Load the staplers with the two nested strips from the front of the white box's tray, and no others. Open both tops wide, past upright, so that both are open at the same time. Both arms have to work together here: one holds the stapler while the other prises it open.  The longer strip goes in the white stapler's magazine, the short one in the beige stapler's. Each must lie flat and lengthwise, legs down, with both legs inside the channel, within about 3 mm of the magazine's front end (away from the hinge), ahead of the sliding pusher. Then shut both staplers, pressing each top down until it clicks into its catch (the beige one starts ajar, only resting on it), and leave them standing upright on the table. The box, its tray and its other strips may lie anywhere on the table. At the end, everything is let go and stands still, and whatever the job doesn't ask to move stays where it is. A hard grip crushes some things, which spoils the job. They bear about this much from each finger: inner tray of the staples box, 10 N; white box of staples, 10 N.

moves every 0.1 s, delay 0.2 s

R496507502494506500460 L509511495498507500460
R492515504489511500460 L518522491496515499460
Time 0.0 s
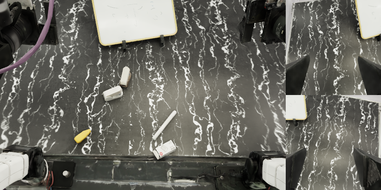C561 R574603363490538592599493513090 L432610368502539592599508494091

R488521506484516500471 L527532486494522499464
R490516507483520501500 L533537484494526500491
R495514508484524501500 L535535484495528500495
R498512505484526502500 L535533484496529500500
R497511504485526502500 L537531485497530500500
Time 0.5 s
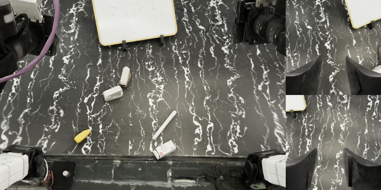C561 R569611365496552586600495508050 L437618364515544588598506481045

R497514503484525503500 L537529486497531500500
R496517502483525504500 L538529486498531501500
R496518501483525505500 L538531486497531501500
R494517501483524505500 L538534484497531501500
R493517500483524506500 L540534483497532501500
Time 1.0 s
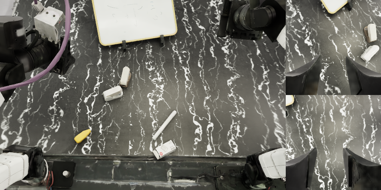C561 R565619369514570570599497484050 L447631358539552576588503452044

R492518499483523506500 L540533483498532502500
R492519498483523507500 L539532483498532502500
R491519497483522508500 L539532482498532502500
R489519496483522509500 L538533481498531502500
R489519496483522511500 L537534480499531502500
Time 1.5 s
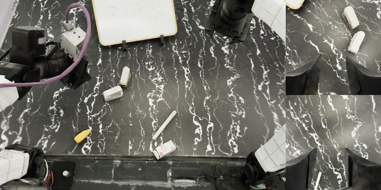C561 R561629373523586547591499458050 L460646352560560553566500424044

R489519496483521512500 L536533479499531501500
R492513494487516509500 L527523484500524500500
R493513494488517510500 L518511489501516498500
R491513495487517511500 L511502493502510497500
R489515498487518513500 L508498494502507497500
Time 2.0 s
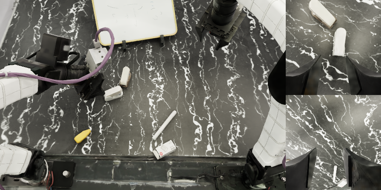C561 R556638375519594527580501440050 L470658347569566530541498409044

R490516499487517512500 L508499494501506497500
R491514495488515511500 L507500493501506497500
R493505494491511508500 L507500493500505497500
R493501495493510507500 L506500493500505498500
R495501496494509506500 L504501494500503498500
